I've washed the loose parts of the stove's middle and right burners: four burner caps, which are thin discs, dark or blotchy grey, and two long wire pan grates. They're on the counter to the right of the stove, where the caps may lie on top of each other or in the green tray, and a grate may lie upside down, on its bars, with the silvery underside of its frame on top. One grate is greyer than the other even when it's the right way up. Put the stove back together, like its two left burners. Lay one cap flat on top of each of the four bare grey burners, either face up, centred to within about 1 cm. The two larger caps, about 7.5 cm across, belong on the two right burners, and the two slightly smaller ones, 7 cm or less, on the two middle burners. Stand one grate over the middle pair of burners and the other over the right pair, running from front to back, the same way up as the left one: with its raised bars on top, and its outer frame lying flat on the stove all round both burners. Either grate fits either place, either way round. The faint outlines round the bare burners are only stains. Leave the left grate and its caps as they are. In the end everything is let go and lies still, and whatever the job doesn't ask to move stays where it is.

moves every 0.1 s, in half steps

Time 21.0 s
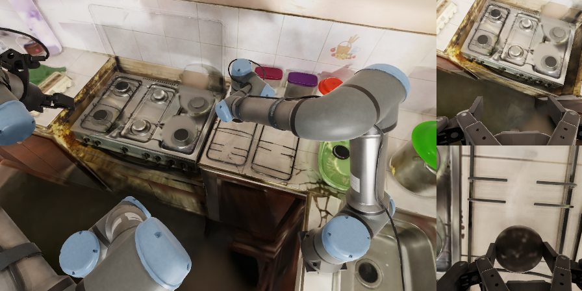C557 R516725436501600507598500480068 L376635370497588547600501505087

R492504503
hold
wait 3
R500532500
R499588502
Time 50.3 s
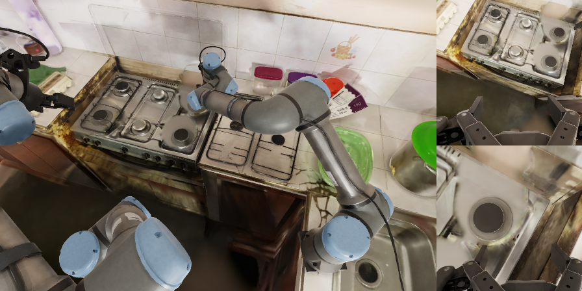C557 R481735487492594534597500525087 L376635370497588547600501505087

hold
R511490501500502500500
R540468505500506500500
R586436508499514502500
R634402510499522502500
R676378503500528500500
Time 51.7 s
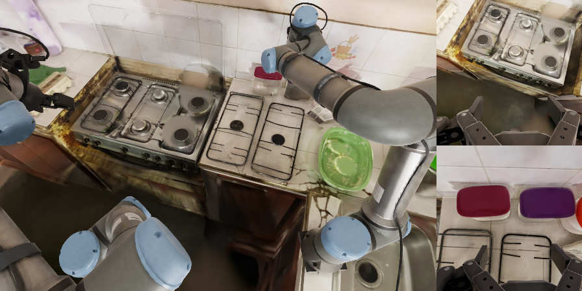C557 R574681467509594533597500475087 L376635370497588547600501505087

R690426361500534500500
R667432376502530501500
R649446367500530500500
R654456340500534500500
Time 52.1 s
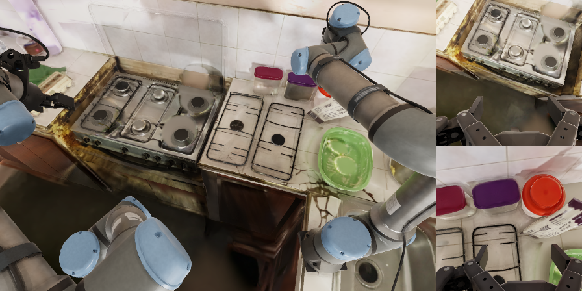C557 R604670443515594531590500457087 L376635370497588547600501505087

R695448281500544500500
R659466290501538498500
R630484304500536500500
R600496327501532498500
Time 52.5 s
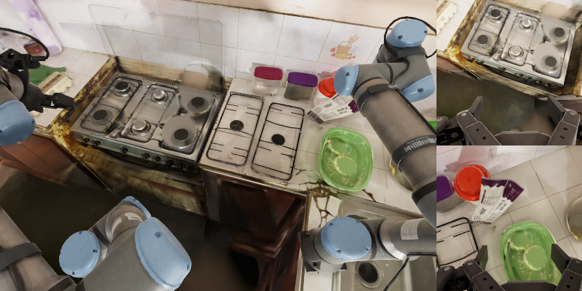C557 R633664405522594526577500436087 L376635370497588547600501505087

R575502359500526500500
R550504393500518500500
R529504434500510500500
R511504470
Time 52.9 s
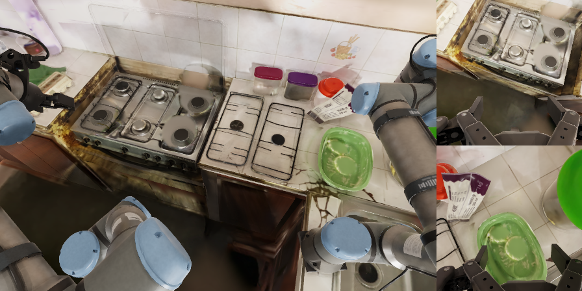C557 R641664387525594524570500428087 L376635370497588547600501505087

R504502493
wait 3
L500500504
L502500521498504499500
L506500546496510498500
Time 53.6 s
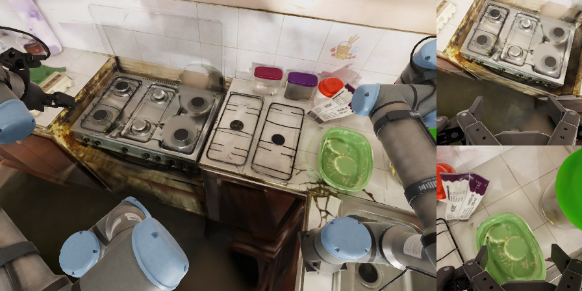C557 R642665387525594524569500428087 L376635372498588547600500504087

L514500574495514497500
L526508599493518496500
L542518625490522497500
L564534647488524496500
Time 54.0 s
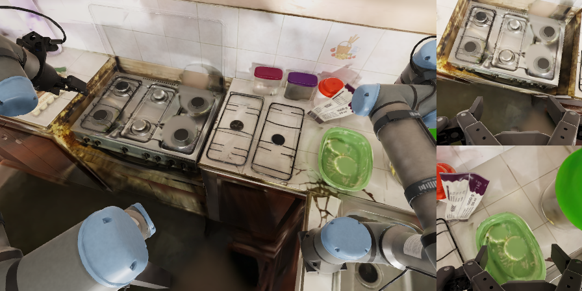C557 R642665387525594524569500428087 L382637391505591542600498492087

L593550665487526498500
L630572677487528498500
L668594681488532501500
L706618673487532503500
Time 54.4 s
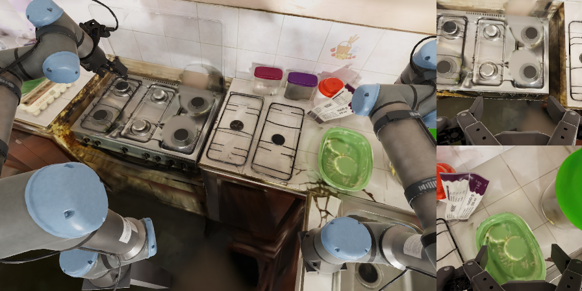C557 R642665387525594524569500428087 L407651423513594533596496474087

L741640653488532505500
L662594587492518503500
L676606568494518504500
L711628557494522504500
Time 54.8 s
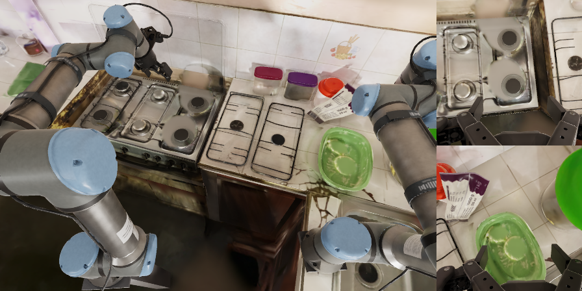C557 R642665387525594524569500428087 L442672442515595526592497460087

L692614547495520504500
L685616521495518504500
L703630503495518506500
L680614500495516504500
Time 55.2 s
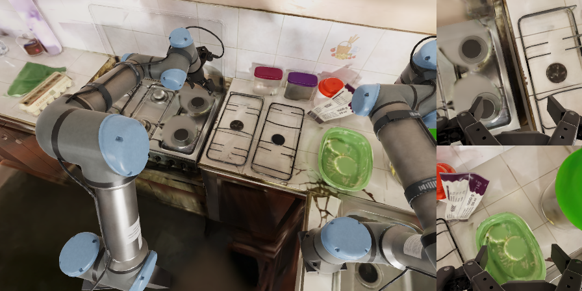C557 R642665387525594524569500428087 L481696446515597520586498449087

L657604484497514505500
L656608472498514504500
L691636456497518505500
L640604459498512504500
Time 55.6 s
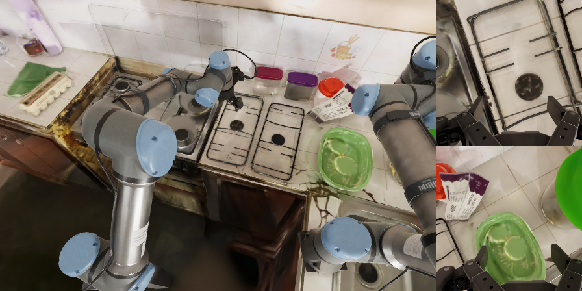C557 R642665387525594524569500428087 L510716440514597518581499441087

L584562471499508502500
L536528487
L508506497
hold
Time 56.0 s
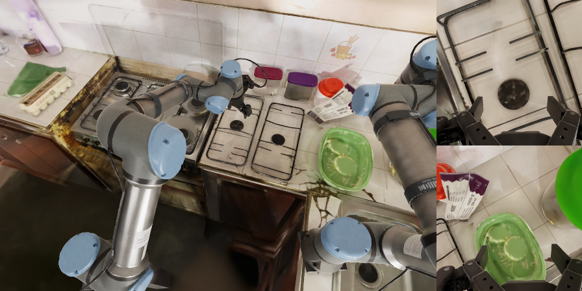C557 R642665387525594524569500428087 L517721438514598517579499439087

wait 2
L502542501
L502620496
L500652491
L498600490
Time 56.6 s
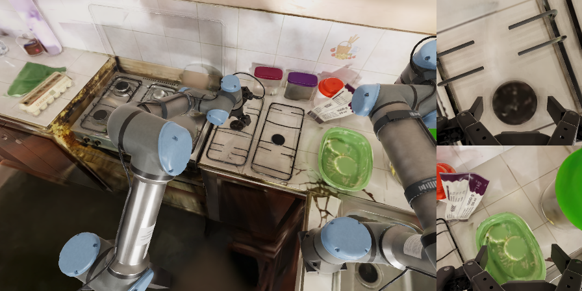C557 R642665387525594524569500428087 L517740437514598517579499439087

L500530496
hold
hold
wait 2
L498500499499500502471
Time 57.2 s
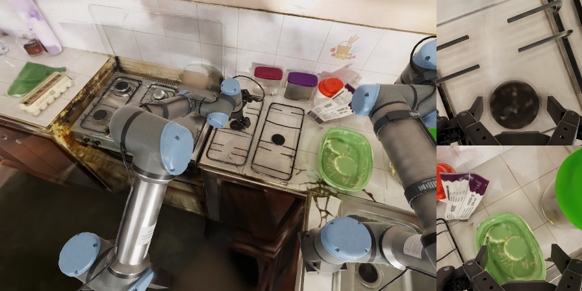C557 R642665387525594524569500428087 L517742437514598517579499439087

L498500499499500502471
L499500502502500501472
L502500501500500500488
L500502500500500500489
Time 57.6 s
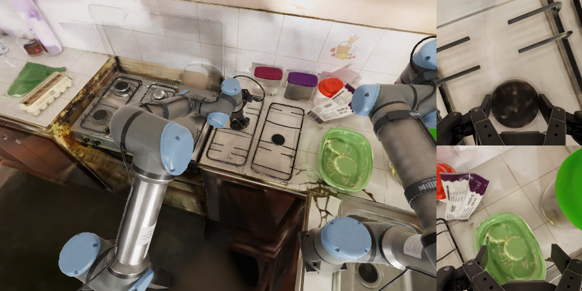C557 R642665387525594524569500428087 L517741437513598517579500439065

L499504497500500500490
L497506496
L500500500
L500500500
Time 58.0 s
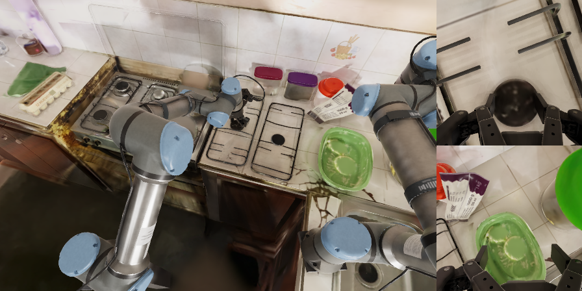C557 R642665387525594524569500428087 L517741437513598517579500439058

hold
hold
hold
L498474499
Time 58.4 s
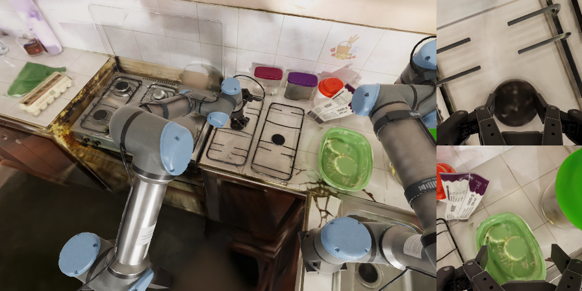C557 R642665387525594524569500428087 L517740437513598518579500439058

L499450497
L489426508500496500500
L479420519501492498500
L449416539501484498500
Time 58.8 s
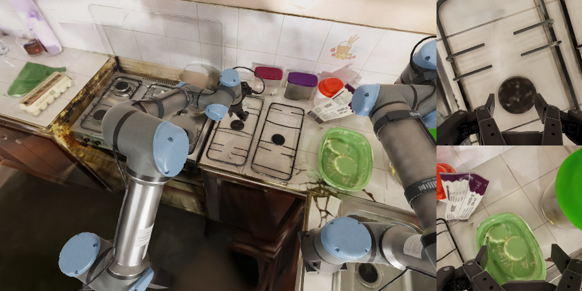C557 R642665387525594524569500428087 L514729438513598517581500442058

L428414553503476499500
L445440542503482499500
L476470521503492499500
L498494504
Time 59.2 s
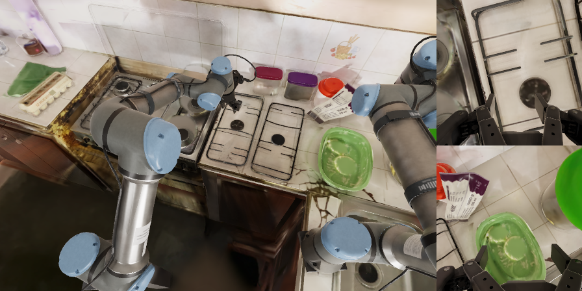C557 R642665387525594524569500428087 L507721444512597519586500449058

L499496502
L499496502
L501494503
L501494503
L501496503
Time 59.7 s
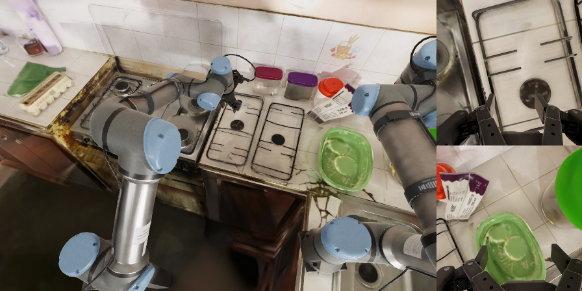C557 R642665387525594524569500428087 L507721444512597520586500449058

hold
hold
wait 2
L508502493500502500523
L515506488499506502523
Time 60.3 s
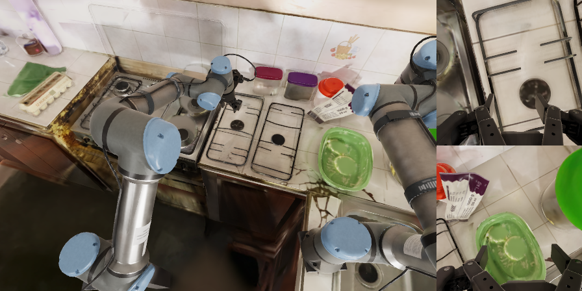C557 R642665387525594524569500428087 L507720444512597520586500449066

L522508484499508502521
L521510486497506501508
L517510489498504499500
L517510489498504499500
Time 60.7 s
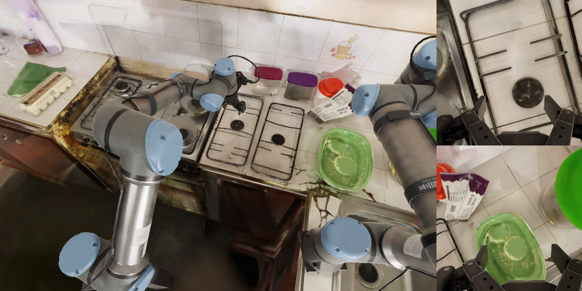C557 R642665387525594524569500428087 L510721442513597518584500445081

L514510489
L513510488499504502500
L511510492
L511510492499504502500
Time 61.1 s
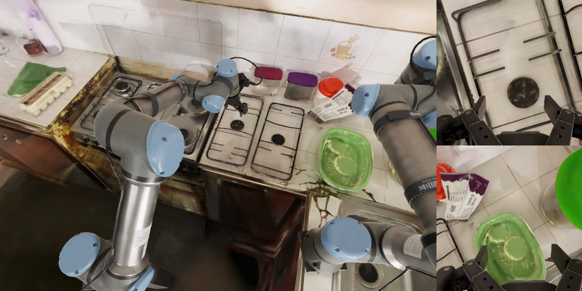C557 R642665387525594524569500428087 L513722440513598518583500444081

L511508492
L511506492500504500500
L508508493
L507508495
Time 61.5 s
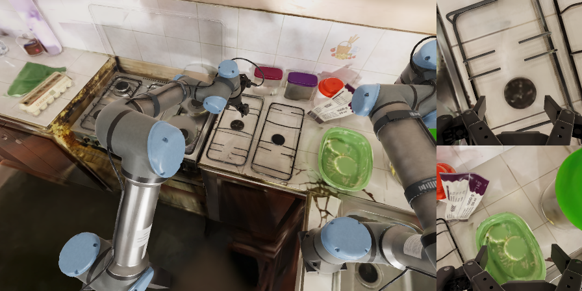C557 R642665387525594524569500428087 L514722439513597518582500442081

L506508492499502502500
L508508493
L505508494
L506506496500502500500
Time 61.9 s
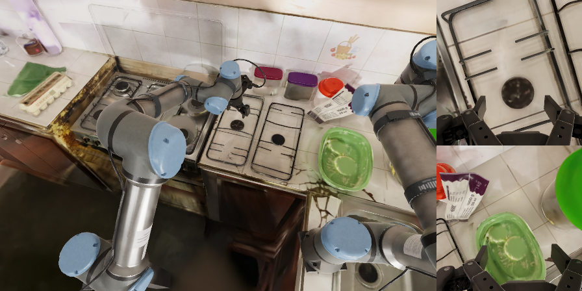C557 R642665387525594524569500428087 L515723439513598518581500441081

L505506496
L505508494
L505508494498502499500
L505508494
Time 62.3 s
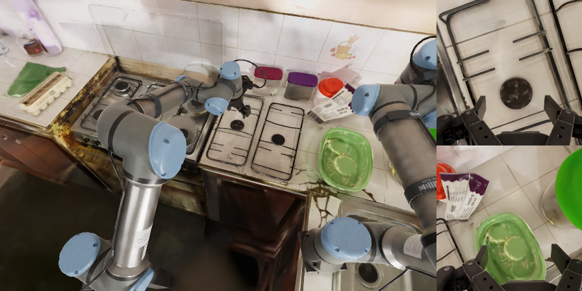C557 R642665387525594524569500428087 L516723438513598518580500441081

L505508496
L505506496499502502500
L505508496
L506506496
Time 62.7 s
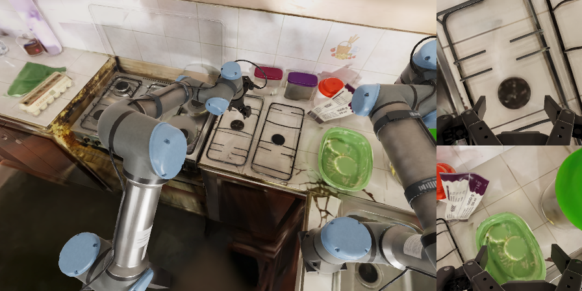C557 R642665387525594524569500428087 L517723437513598517580500440081

L504506497
L504506497
L502506496
L501506498
L501506498
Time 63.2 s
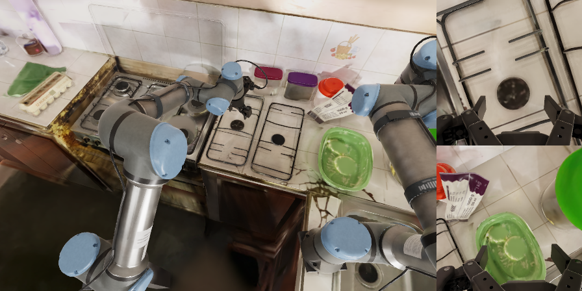C557 R642665387525594524569500428087 L517723437513598517580500440081

L499506497
hold
hold
hold
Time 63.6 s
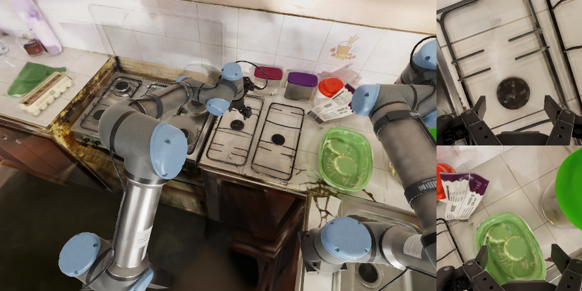C557 R642665387525594524569500428087 L517724437513598517580500440081

hold
L502536501
L504600502
L503628499
L501584498
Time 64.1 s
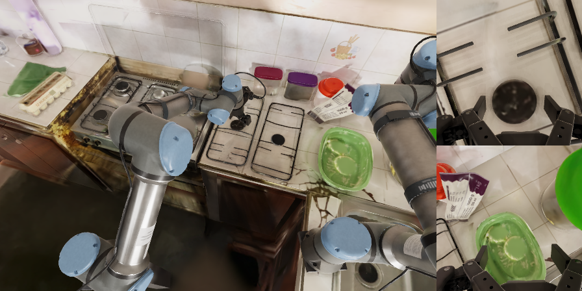C557 R642665387525594524569500428087 L518739437513598517580500440081

L500526500
L500500500
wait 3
L500502500
hold
hold
L500504500
L500504500
L500506500
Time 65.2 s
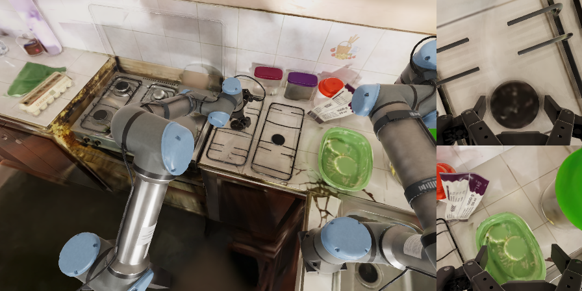C557 R642665387525594524569500428087 L518741437513598517580500440081

L500504500
L500506500
L500504500
L500504500
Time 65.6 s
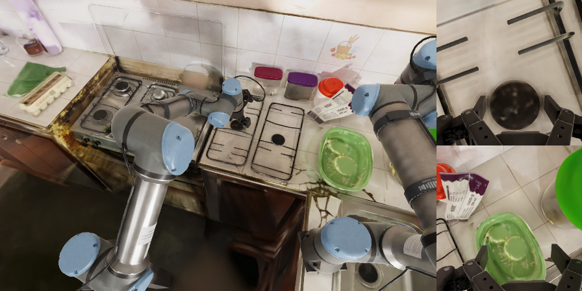C557 R642665387525594524569500428087 L518742437513598517580500440081

hold
L500504500
L498504499
L498506499
L498506499
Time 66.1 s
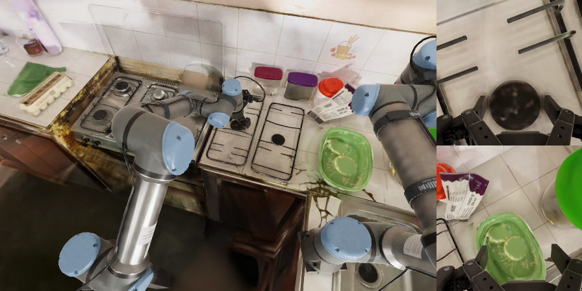C557 R642665387525594524569500428087 L518743437513598517580500440081

L500504500
L500504500
L500504500
L500504500
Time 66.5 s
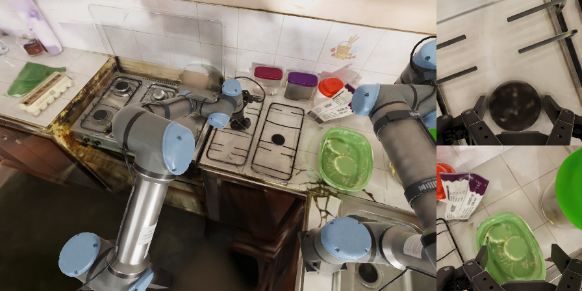C557 R642665387525594524569500428087 L518743437513598517580500440081

L500504500
L500504500
L500506500
L500500500
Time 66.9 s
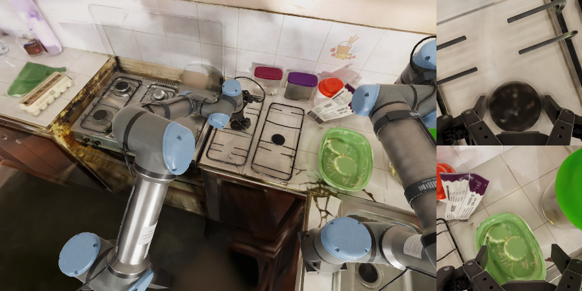C557 R642665387525594524569500428087 L518743437513598517580500440081

hold
L500498500
L500496500
hold
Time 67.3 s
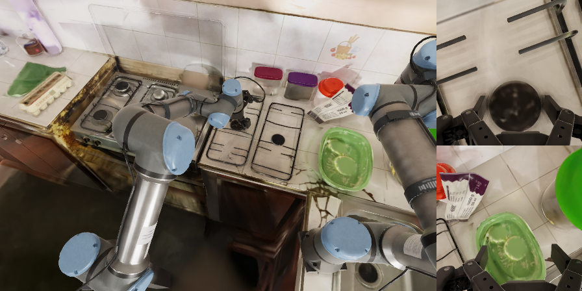C557 R642665387525594524569500428087 L518743437513598517580500440081

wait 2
L500494500
L500490500
L502490501
L502494501
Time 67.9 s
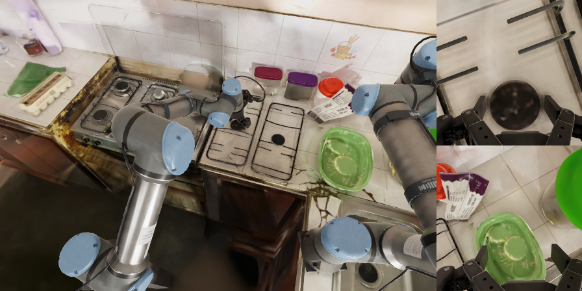C557 R642665387525594524569500428087 L518742437513598517580500440081

L501498503500500500477
L500498500500500500477
L500500500500500500478
L500500500500500500488
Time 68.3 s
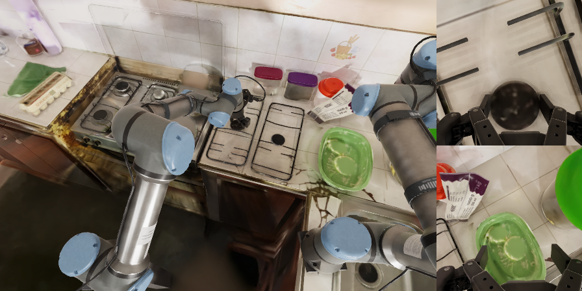C557 R642665387525594524569500428087 L518742437513598517580500440070

L500500500500500500488
L500500500500500500488
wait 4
L500480500
L500462500
L499444502
L498442504
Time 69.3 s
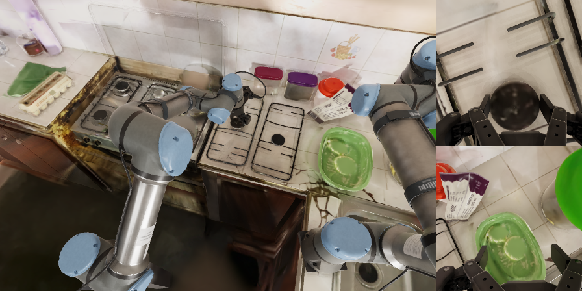C557 R642665387525594524569500428087 L518736437513598517580500440070

L482440513503494499490
L465440525503488499490
L444436539503482499490
L437436544500480500490
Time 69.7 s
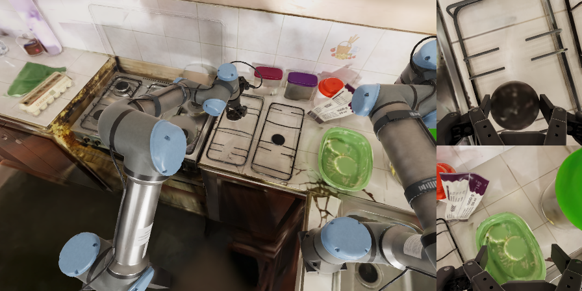C557 R642665387525594524569500428087 L511725442512598519584500446070

L456456534503486499490
L481480515500494500490
hold
hold
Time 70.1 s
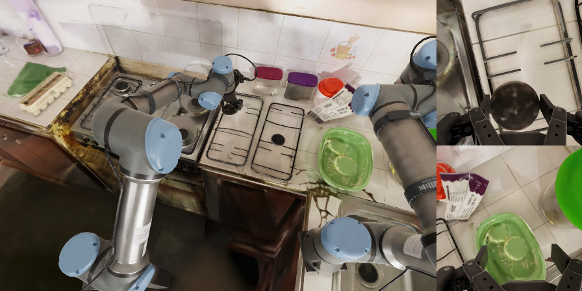C557 R642665387525594524569500428087 L507721445511597519586500450070

hold
hold
L477506524501496498490
L412518583503484499490
L318534658503470499490
